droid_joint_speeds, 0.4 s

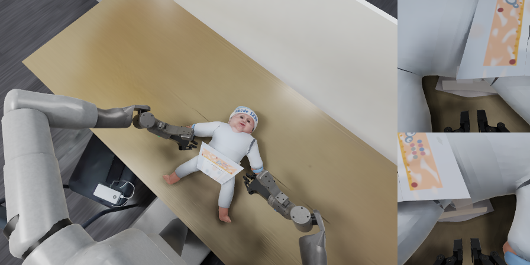R joints 55 41 -92 -72 42 -2 38, 426 -57 70, 9 76 -64, 99 -11 0, 10. L joints -67 67 116 -93 -56 -9 -21, 382 194 69, 33 -69 -64, -90 -44 1, 9. Camera 246 53 937, 21 18 -96, 67 -74 0

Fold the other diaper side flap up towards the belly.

[0.03, 0.13, 0.01, -0.08, 0.01, -0.02, 0.06, 0.86, -0.04, 0.17, 0.01, -0.09, 0.05, -0.01, -0.05, 0.84]
